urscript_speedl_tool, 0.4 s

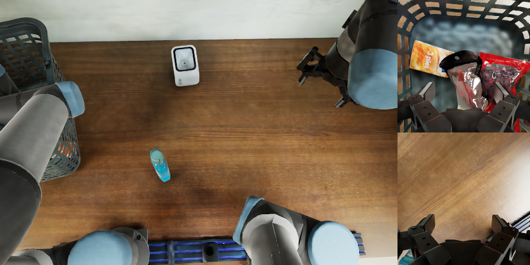R 291 554 325, 0 100 1, 79 0 -61, 85. L -465 787 301, -8 99 -13, -94 -12 -32, 85. Camera 894, 2 93 37, 100 -2 0

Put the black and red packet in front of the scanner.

speedl(in_tool([0.000, 0.000, 0.000, 0.00, 0.00, 0.00]), a=5) # right
rq_move(0) # right
speedl(in_tool([-0.009, 0.007, 0.034, 0.06, 0.08, -0.61]), a=5) # left
rq_move(0) # left
